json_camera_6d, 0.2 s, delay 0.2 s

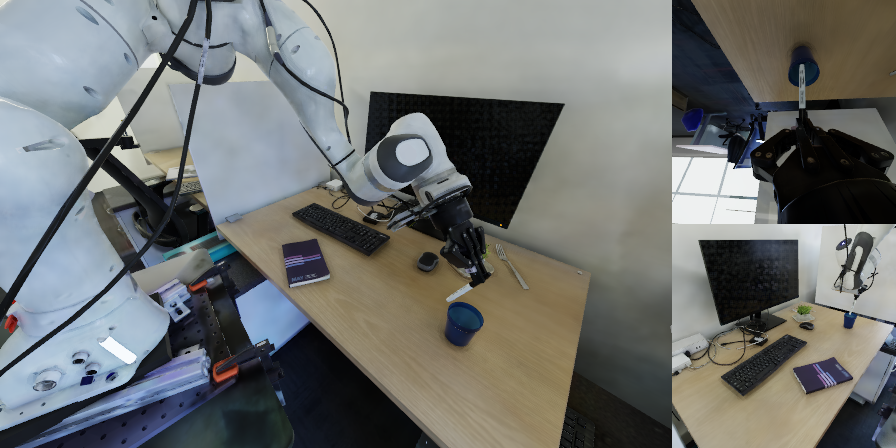R 288 103 485, 41 91 -3, 78 -33 54, 12. Camera 567, -2 -84 -54
{"arm": {"position": [0.288, 0.103, 0.485], "rotation": [-0.475, 0.249, 0.844, 0.776, -0.334, 0.536], "gripper": 0.012}}

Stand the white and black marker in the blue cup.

{"arm": {"position": [0.308, 0.107, 0.477], "rotation": [-0.440, 0.310, 0.843, 0.770, -0.354, 0.531], "gripper": 0.000}}
